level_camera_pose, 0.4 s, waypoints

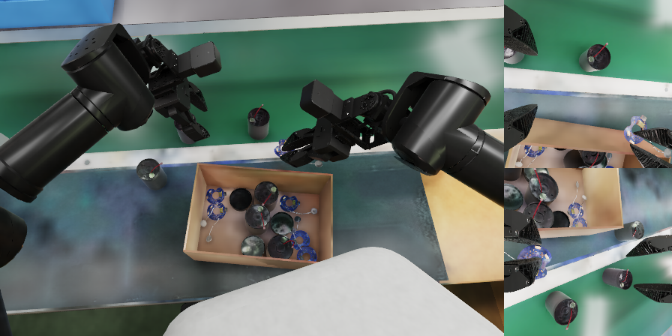R 75 687 315, -58 80 12, 22 2 98, 17. L -107 689 394, 38 93 5, 13 0 -99, 65. Camera 861, 0 93 38, 100 0 0
R519672329442580512522502598017 L473672349538593505513500401065

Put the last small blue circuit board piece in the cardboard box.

R503669314440580496493500600011 L457678363539588528558500418064
